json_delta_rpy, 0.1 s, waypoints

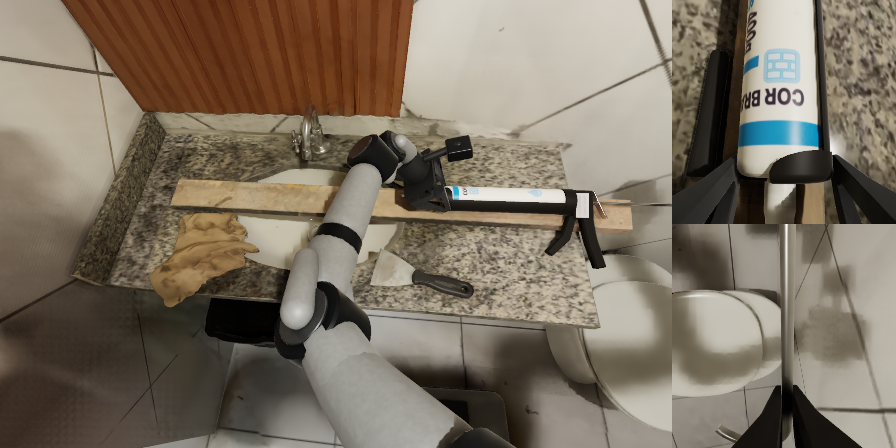R 557 -368 52, 17 0 -99, 99 -1 17, 6. L 565 108 50, -17 -67 -72, -97 1 22, 53. Base. Camera 189 262 671, 44 9 -89, 6 -100 -7

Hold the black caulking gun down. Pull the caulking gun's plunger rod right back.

{"right": {"position": {"x": 0.3, "y": -12.1, "z": 0.4}, "rotation": {"roll": -0.1, "pitch": -0.6, "yaw": -1.1}, "grip": 0.00}, "left": {"position": {"x": -0.2, "y": 0.0, "z": 0.0}, "rotation": {"roll": 0.2, "pitch": -0.4, "yaw": -0.5}, "grip": 0.13}}
